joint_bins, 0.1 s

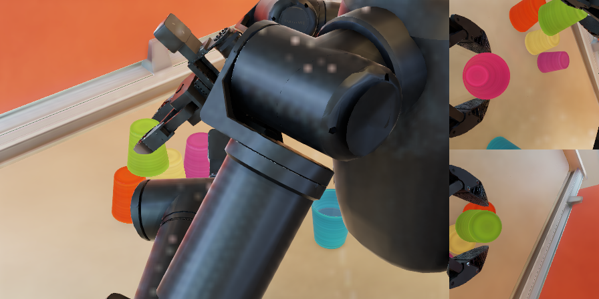R joints -48 -23 57 -95 -69 52 -31, 547 46 141, 58 40 -71, 58 -82 2, 73. L joints -1 40 -39 -128 39 51 16, 346 32 54, 52 -48 -71, -68 -73 0, 73. Camera -371 652 878, 62 -54 -57, -65 -76 0

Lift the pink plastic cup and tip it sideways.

128 125 123 120 119 134 120 206 128 128 133 122 134 134 131 87
